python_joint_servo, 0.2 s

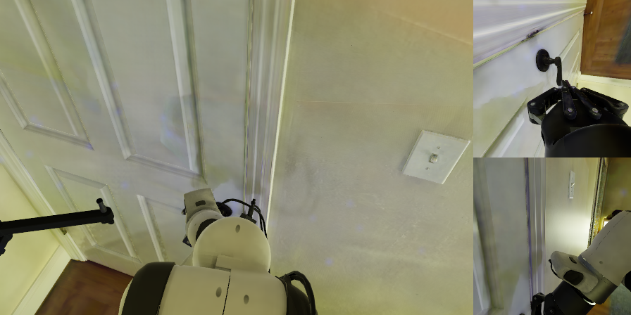R joints 19 41 10 -121 -36 198 -36, 538 421 25, 36 50 -79, -90 -3 -43, 0. Camera 146 2 991, 50 37 -78, 60 -80 0
arm.servo_j([0.327, 0.720, 0.181, -2.103, -0.628, 3.460, -0.624])
arm.gripper.move(0.000)

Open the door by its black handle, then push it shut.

arm.servo_j([0.329, 0.707, 0.183, -2.097, -0.639, 3.457, -0.641])
